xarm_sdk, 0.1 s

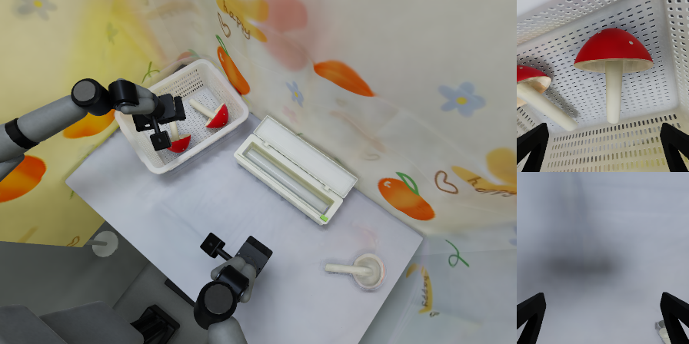R 316 -187 138, 4 -1 -100, 100 0 4, 89. L 507 234 148, 14 3 -99, -76 64 -9, 89. Camera 347 -201 897, 24 17 -96, 58 -82 0
right.set_servo_cartesian([316.2, -187.3, 138.3, 177.8, 0.6, 89.9])
right.set_gripper_position(843)
left.set_servo_cartesian([506.6, 234.0, 147.6, -175.0, 6.2, -129.4])
left.set_gripper_position(840)

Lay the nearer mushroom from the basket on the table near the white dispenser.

right.set_gripper_position(818)
left.set_servo_cartesian([506.0, 234.2, 144.7, -174.9, 5.8, -129.2])
left.set_gripper_position(816)
